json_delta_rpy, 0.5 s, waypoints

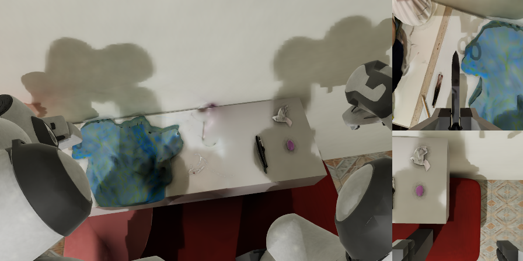R 331 -489 253, -1 0 -100, 1 -100 0, 78. L 407 423 146, 1 0 -100, 29 -96 0, 8. Camera 27 43 947, 45 -6 -89, -14 -99 0

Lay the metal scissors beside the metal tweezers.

{"right": {"position": {"x": 0.1, "y": 0.3, "z": 0.1}, "rotation": {"roll": -0.1, "pitch": -0.3, "yaw": -0.2}, "grip": 0.99}, "left": {"position": {"x": -0.3, "y": 12.9, "z": -77.4}, "rotation": {"roll": -0.1, "pitch": 0.5, "yaw": -1.0}, "grip": 0.07}}
